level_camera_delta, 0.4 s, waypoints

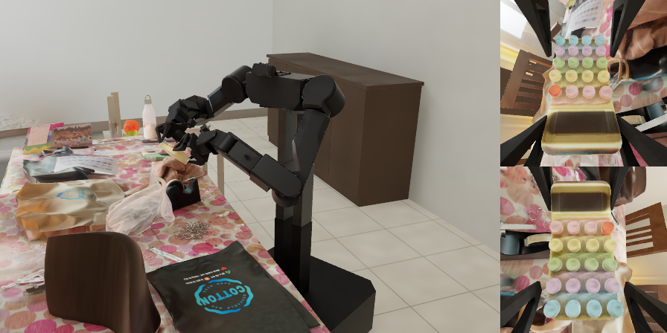R -311 572 1784, -13 52 -85, -57 -74 -36, 87. L -251 572 1698, -81 43 39, 57 74 36, 68. Base. Camera 778, 0 34 94, 100 0 0

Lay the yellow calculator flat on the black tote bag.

R499492500497498501505 L500500500500500500459
